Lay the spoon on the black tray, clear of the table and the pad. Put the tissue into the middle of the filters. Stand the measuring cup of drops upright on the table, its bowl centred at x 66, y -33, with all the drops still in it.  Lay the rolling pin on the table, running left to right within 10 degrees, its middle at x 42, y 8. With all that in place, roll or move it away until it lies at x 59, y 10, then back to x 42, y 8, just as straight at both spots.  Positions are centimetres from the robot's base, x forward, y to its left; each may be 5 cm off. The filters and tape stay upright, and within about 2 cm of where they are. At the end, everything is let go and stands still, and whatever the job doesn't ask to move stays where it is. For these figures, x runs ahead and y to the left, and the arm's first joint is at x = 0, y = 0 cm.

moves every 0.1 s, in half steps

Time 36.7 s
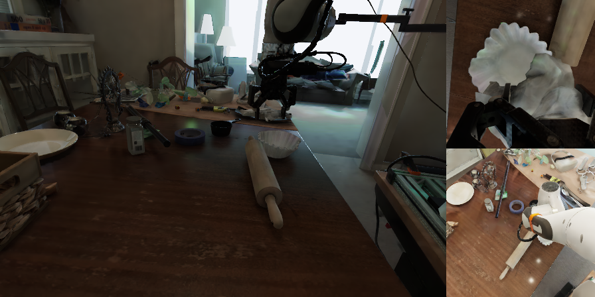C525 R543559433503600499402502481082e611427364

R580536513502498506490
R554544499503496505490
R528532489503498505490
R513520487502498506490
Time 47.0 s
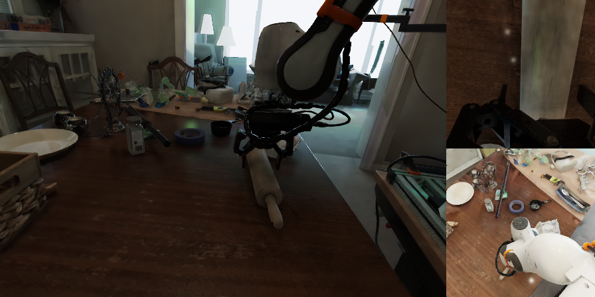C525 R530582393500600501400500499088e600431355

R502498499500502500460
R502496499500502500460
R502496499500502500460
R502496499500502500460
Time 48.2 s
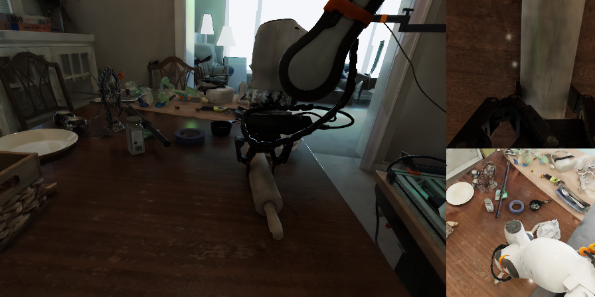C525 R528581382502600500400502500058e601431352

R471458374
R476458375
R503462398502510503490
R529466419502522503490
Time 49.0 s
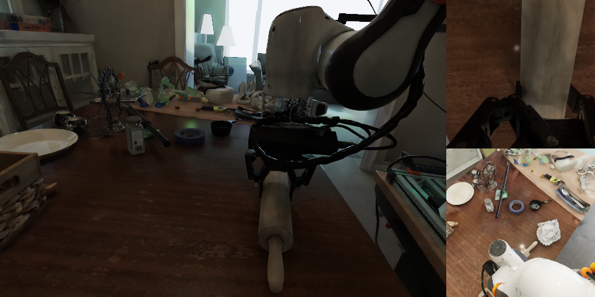C525 R534579358504600500402504521058e608427347

R531512492501512509490
R513518494502506511490
R500510493501504509490
R492506491501502509490
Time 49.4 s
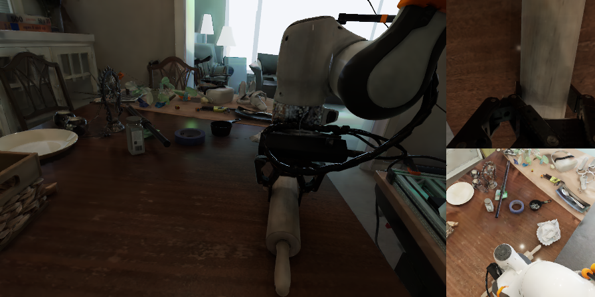C525 R538581359504600500403504524058e609427347

R489500490501502509490
R489500490501500509490
R490500492500500507490
R492498491500500507490
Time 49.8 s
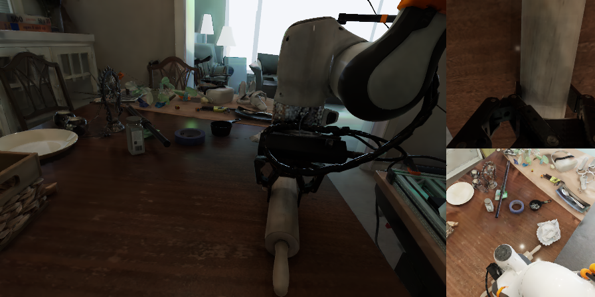C525 R538582358503600500403502525058e609427347

R493498493500500507528
R497498495500500504528
R500498496499500503528
R505498497500502500521
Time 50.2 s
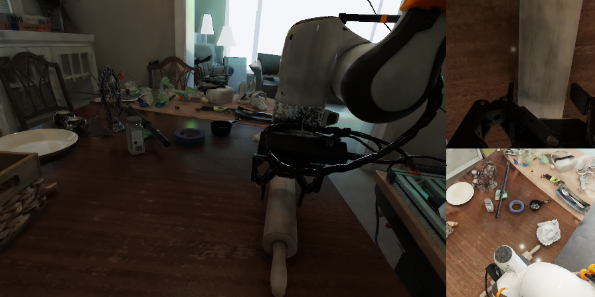C525 R536581358500600501403499524079e609427346

R508500497499502498512
R507500500
R507500500
R506498501
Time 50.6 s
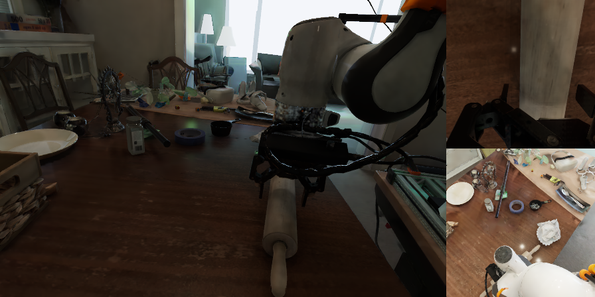C525 R537582357500600501403500525086e609427346

R504498500
hold
hold
hold
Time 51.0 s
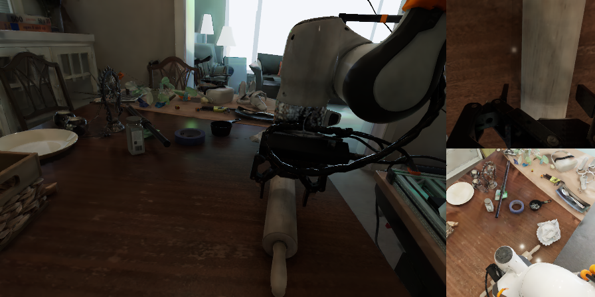C525 R537581357500600500403500525086e609427346

hold
hold
R501500502500500500460
R501500502500500500460
R501498502500500500460
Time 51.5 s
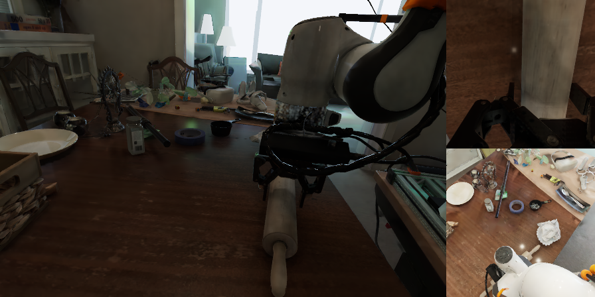C525 R537581357500600500403500525068e609427346

R501498502500500500460
R493486500500500500460
R483472496502500499460
R459460495500500500460
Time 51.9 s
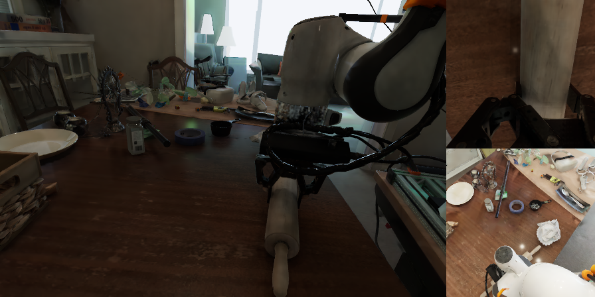C525 R537581357501600500403501526058e609427347

R430446495501498502460
R393450504
R371462514
R351478527
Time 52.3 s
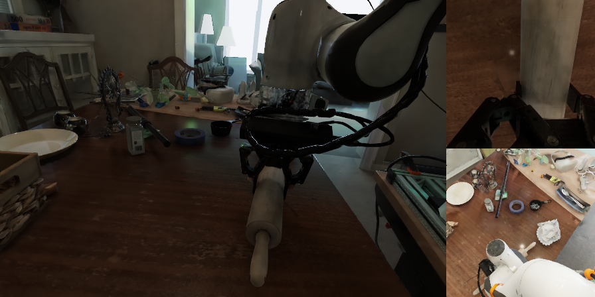C525 R527574356500600499403500526058e609427347

R337496539
R333510541
R333518536503494498490
R354524528503494498490
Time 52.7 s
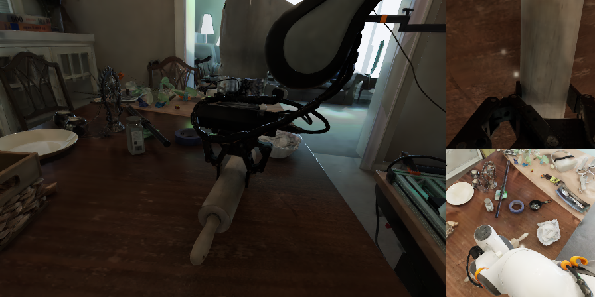C525 R508573361499600500404499528058e599433345

R374526522501492497490
R409538514501492497490
R437546510501492497490
R461548506500492500490
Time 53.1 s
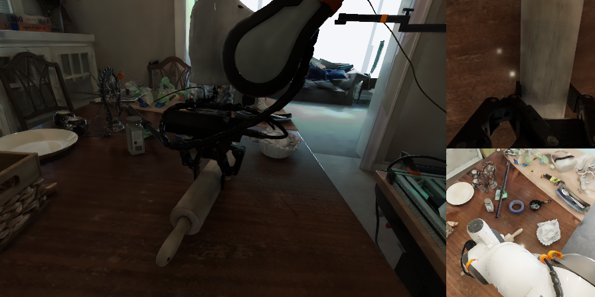C525 R498577363501600501404500528058e590440344

R477546501500492500490
R478532502499492503490
R473518503500494504490
R469508503500494504490
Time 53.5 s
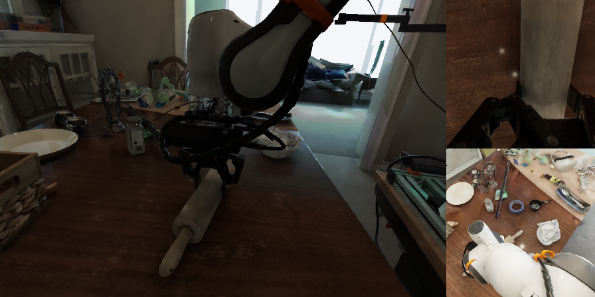C525 R499581363503600500404502528058e587442343

R469506503500494504490
R469506503500494504490
R472506504500494504490
R474506505500494504528
R482504505500496504528
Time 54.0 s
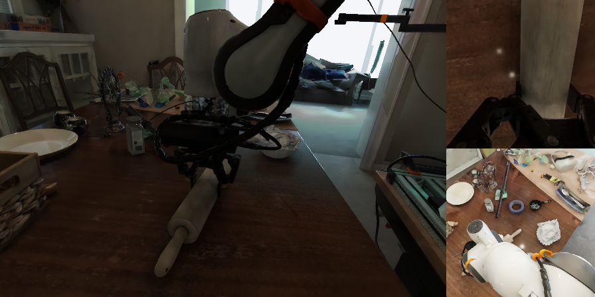C525 R495581363501600500403501526061e586443343

R489504502499496503528
R500508500500498500521
R509512499501500497512
R509512499
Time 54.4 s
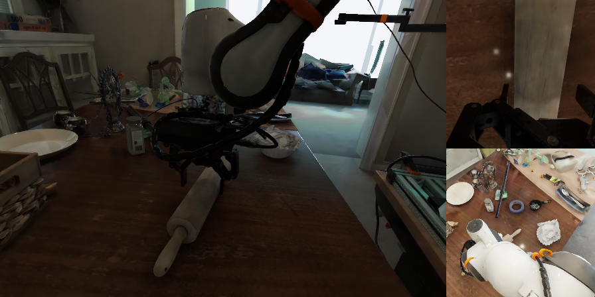C525 R494581364500600500403499525086e586443343

R509510499
R504504500
hold
hold
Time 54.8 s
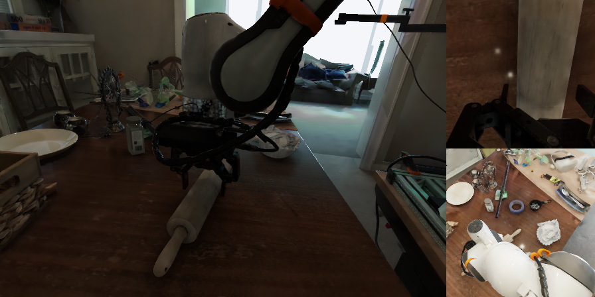C525 R495582364501600500403500524086e585444343

R502496499
R502496499
R502496499
R502496499
R502496499
R502496499
R502496499
R502496499
R502496499500500500460
R503496501500500500460
R501496502500500500460
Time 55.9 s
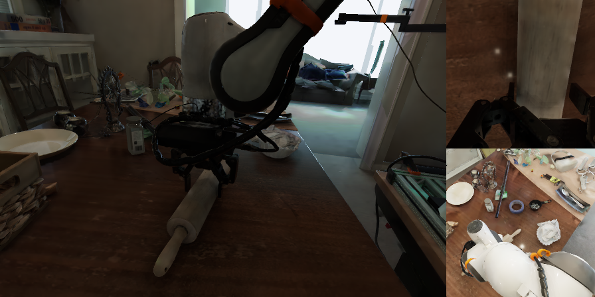C525 R495582363500600500403500525068e585444343

R503496501500500500460
R512486497500500500460
R521476491500500500460
R545472478500500500460
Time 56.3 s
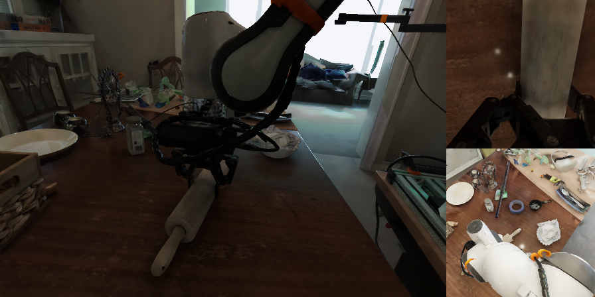C525 R495582363501600500403501525058e586443343

R568468466500500500460
R595464451
R614460441
R629456441
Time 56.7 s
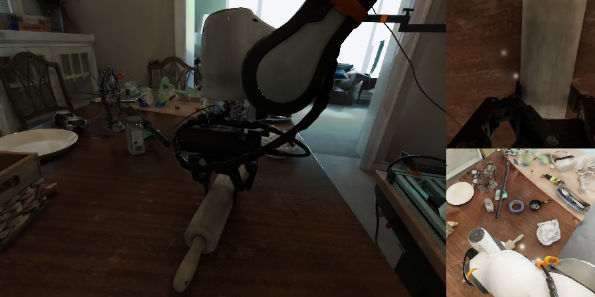C525 R506581356502600500403502526058e593438341

R635454444
R635456473
R632460498
R617468527
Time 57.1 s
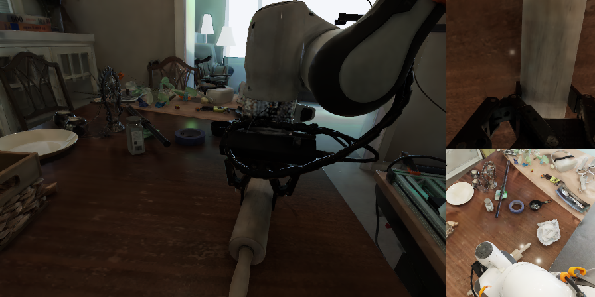C525 R525578351503600501403502526058e604430342

R602476544
R573492539499498506490
R548506526499496506490
R523516514499494506490
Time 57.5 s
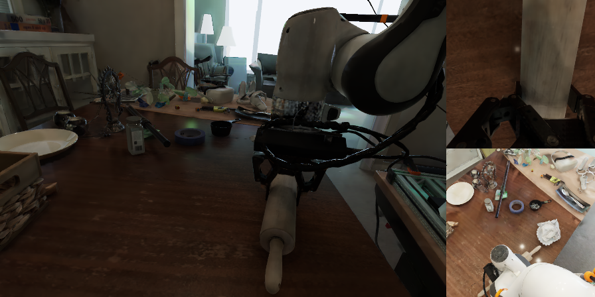C525 R537579356502600501404502528058e610426346

R504522507499492506490
R493514504499494506490
R488508503498494504490
R488502503499494503490
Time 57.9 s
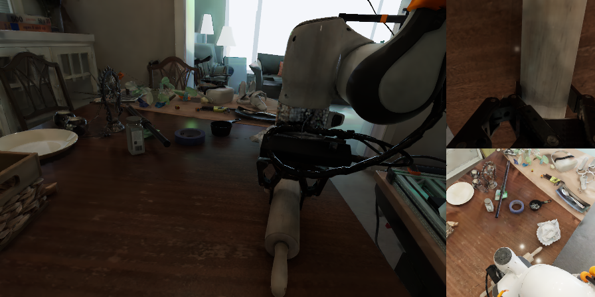C525 R539582356502600501404501528058e609427346

R487498501499494503490
R487498501499494503490
R487498501499494503490
R488498503499494503490
R491498504
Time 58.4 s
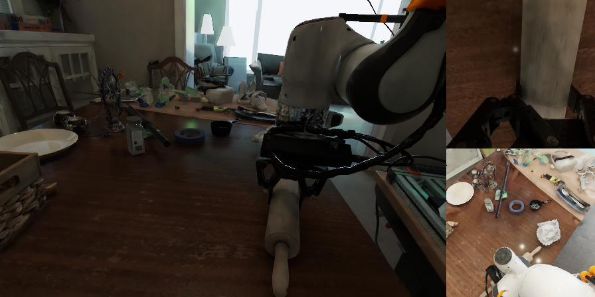C525 R538582356501600501403500525058e609427346

R492498503
R494500502
R494500499
hold
